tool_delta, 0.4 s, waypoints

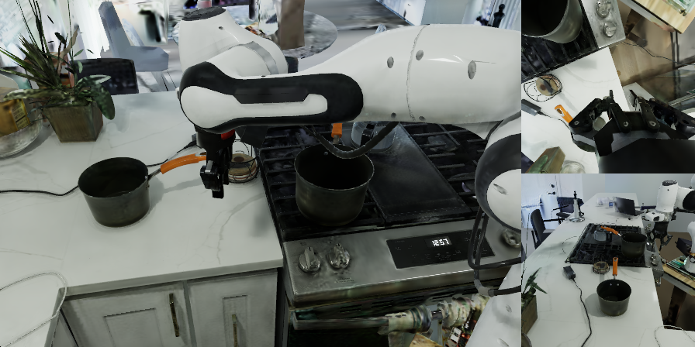R -81 540 667, 2 100 3, -19 3 -98, 39. Camera 762, 0 61 80, 100 0 0

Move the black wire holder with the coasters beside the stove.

R489318505501498456501
